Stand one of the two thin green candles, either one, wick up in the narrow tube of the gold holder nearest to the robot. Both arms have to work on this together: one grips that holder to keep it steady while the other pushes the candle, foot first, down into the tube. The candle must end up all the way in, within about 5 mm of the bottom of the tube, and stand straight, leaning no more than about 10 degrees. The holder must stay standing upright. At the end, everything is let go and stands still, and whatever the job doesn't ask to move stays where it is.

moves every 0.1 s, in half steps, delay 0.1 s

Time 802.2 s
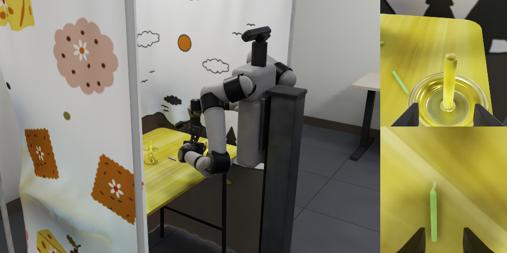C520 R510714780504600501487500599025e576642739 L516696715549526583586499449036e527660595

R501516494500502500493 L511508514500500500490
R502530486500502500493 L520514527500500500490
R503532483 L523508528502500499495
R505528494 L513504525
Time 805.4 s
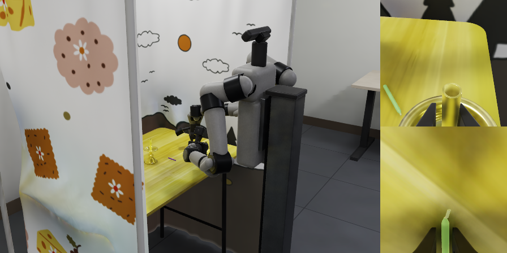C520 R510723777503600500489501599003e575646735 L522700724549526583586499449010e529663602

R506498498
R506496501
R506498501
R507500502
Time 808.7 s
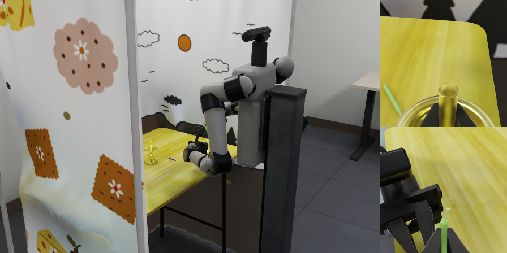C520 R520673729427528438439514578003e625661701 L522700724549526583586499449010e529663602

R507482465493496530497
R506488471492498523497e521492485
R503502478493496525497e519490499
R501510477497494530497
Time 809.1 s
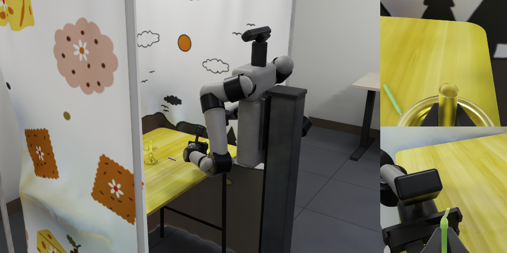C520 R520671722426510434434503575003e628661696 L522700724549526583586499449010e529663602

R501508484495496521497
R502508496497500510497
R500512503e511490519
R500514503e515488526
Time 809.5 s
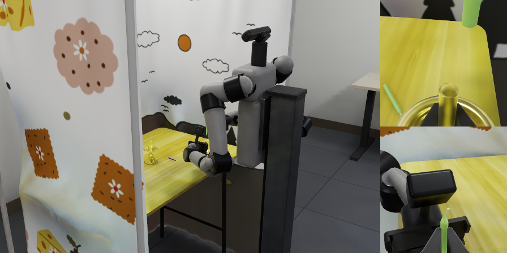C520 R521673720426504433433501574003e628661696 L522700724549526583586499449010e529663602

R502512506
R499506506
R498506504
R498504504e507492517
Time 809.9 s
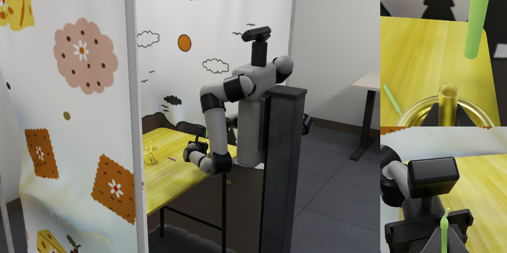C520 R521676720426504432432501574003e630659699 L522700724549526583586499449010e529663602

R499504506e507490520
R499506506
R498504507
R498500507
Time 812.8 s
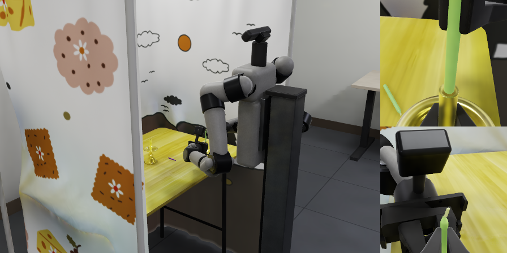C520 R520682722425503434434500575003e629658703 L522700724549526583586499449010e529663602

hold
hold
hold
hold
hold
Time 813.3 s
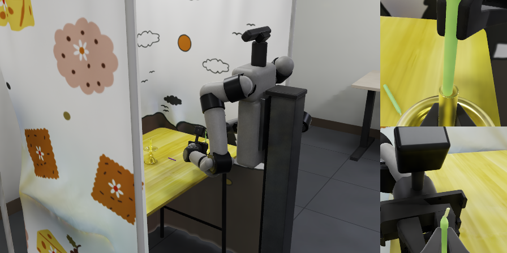C520 R520682722425503433433500575003e629658703 L522700724549526583586499449010e529663602

hold
R502508499
R502512499
R500514500
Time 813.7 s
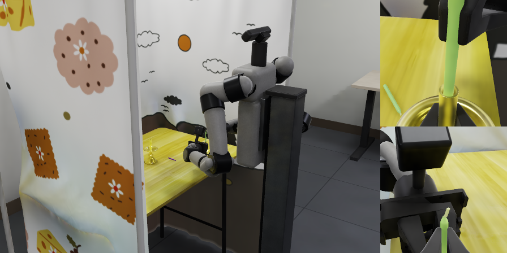C520 R520684721426503433433500574003e628659703 L522700724549526583586499449010e529663602

R498510501
R498506501
R500506500
R500508500e501494512
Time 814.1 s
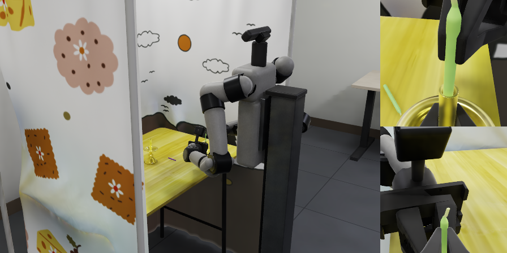C520 R520685721426503433433500574003e628659704 L522700724549526583586499449010e529663602

R500510500e502494513
R501506502
hold
hold
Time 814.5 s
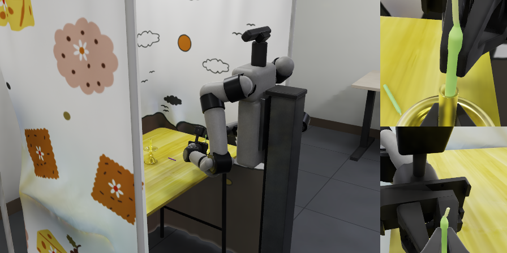C520 R520687721426503433433499574003e628659705 L522700724549526583586499449010e529663602

hold
R501502502499500498537 L500500500501500502531
R501502502499500498537 L500500500500500500531
R500500500500502500527 L500500500500500500520
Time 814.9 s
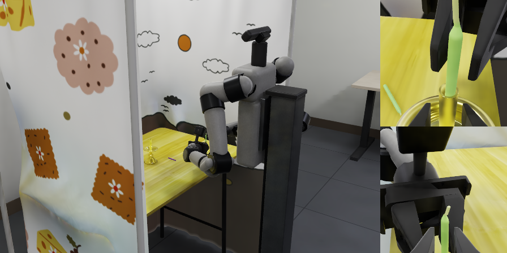C520 R520687721426504433433500574035e628658705 L522700724549526583586499449038e529663602

R498498501500502500508
hold
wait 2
R506496505 L490498483
R511492512 L479496468
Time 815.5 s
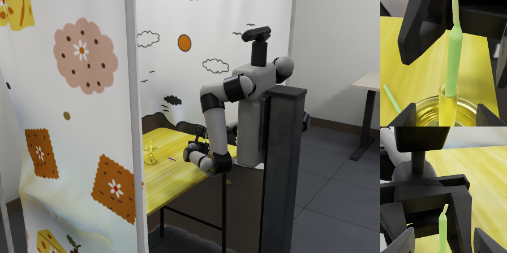C520 R521686722425504434434500575039e629658705 L521699723549526583586500450039e528662600

R511484514 L471490451
R508476511 L479488448
R506478508 L487490460
R502472506 L481478451
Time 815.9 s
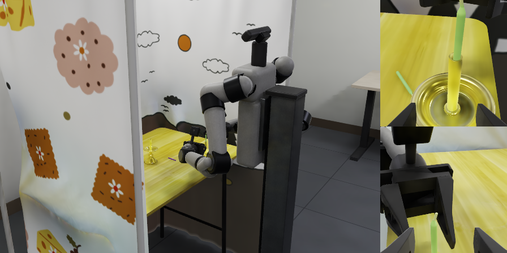C520 R521682725425504434434499575039e630657706 L515697716548526584587500450039e527659594

R499458506 L474460437
R499468506e509488516 L482476456
R503494500e506492511 L504498482
R502506499 L515502496
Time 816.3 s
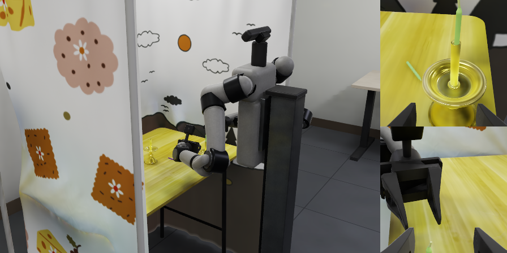C520 R521676726426504433433499574039e631655708 L511692708548527584587501450039e525655588

R502504499 L509500498
L509500498
L507500500
L506502498
hold
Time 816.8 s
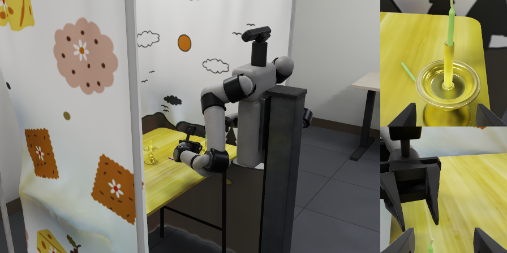C520 R521676726426504433433499574039e631655708 L511692708549527583586501449039e525655588

hold
hold
hold
hold
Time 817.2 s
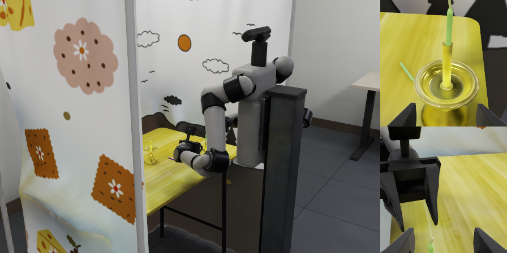C520 R522677726426504433433499574039e631655708 L512692708549526583586500449039e525655587

hold
hold
hold
hold
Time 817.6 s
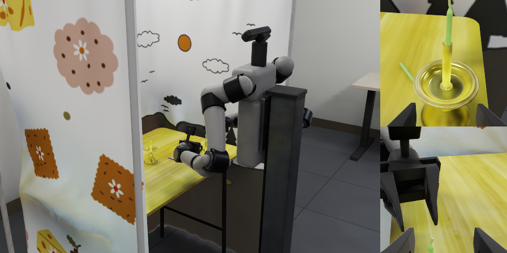C520 R522677726426504433433499574039e631655708 L512692707549526583586500449039e525655587

hold
hold
hold
hold
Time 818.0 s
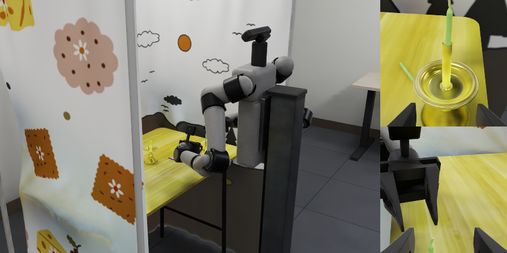C520 R522677726426504433433499574039e631655708 L512692707549526583586500449039e525655587

done
